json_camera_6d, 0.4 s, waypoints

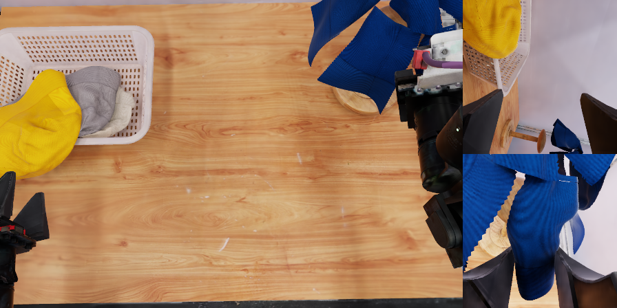R 290 -115 562, 13 -86 49, 90 -10 -42, 42. L -337 60 616, -21 -86 46, -7 -46 -89, 85. Camera 823, 0 -28 -96
{"right": {"position": [0.290, -0.115, 0.562], "rotation": [-0.407, -0.497, -0.766, 0.904, -0.097, -0.416], "gripper": 0.042}, "left": {"position": [-0.337, 0.060, 0.616], "rotation": [-0.976, 0.214, -0.035, -0.068, -0.456, -0.887], "gripper": 0.085}}

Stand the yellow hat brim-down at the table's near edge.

{"right": {"position": [0.337, -0.158, 0.559], "rotation": [-0.363, -0.502, -0.785, 0.905, 0.012, -0.426], "gripper": 0.000}, "left": {"position": [-0.371, 0.069, 0.693], "rotation": [-0.967, 0.247, -0.069, -0.065, -0.494, -0.867], "gripper": 0.086}}
